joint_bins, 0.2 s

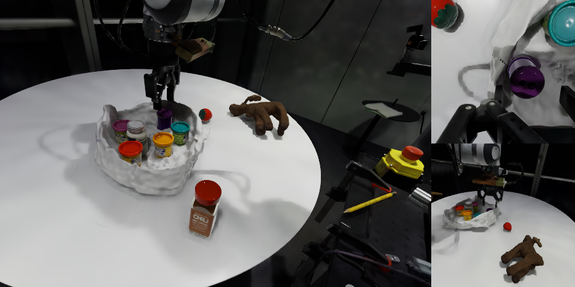R joints 9 47 1 -82 -2 130 -11, 711 118 87, -1 -1 -100, -35 94 0, 64. Camera 278 477 366, 45 -68 -58, -77 -63 14

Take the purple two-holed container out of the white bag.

128 141 128 141 128 128 128 196
